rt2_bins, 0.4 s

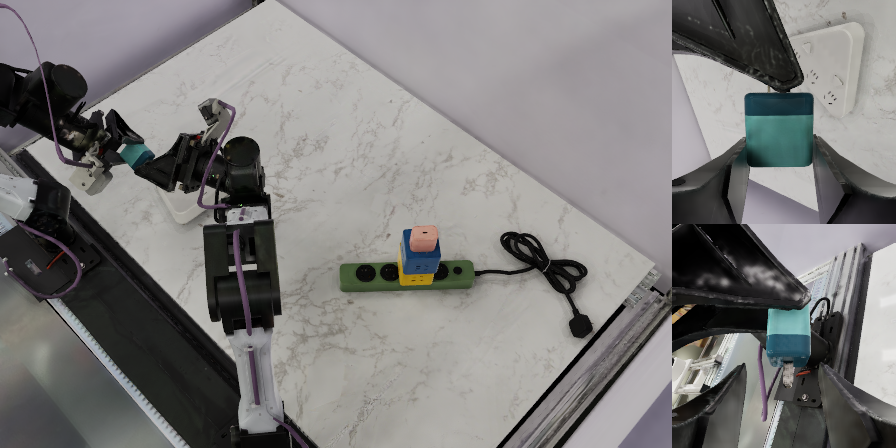R 170 165 212, -36 93 6, 65 30 -69, 50. L 161 211 224, 51 -45 -73, -76 18 -63, 42. Camera -149 -602 1175, 40 40 -83, 71 -70 0

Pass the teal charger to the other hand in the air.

0 125 134 128 128 128 129 108 128 128 128 128 128 128 255
